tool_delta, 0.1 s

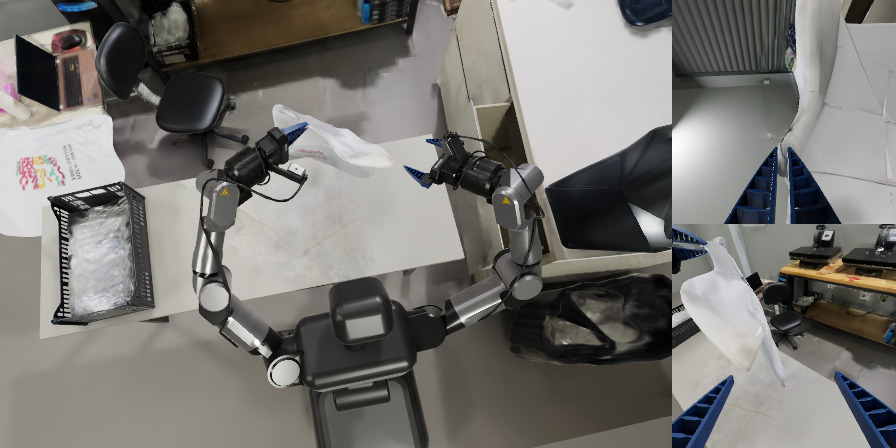R 182 1024 475, -71 45 54, 63 8 77, 100. L -127 957 530, 73 18 66, -13 98 -12, 9. Camera 1570, -4 96 27, 100 4 0

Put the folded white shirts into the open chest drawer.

R530437482507503491501 L500500500500500500491
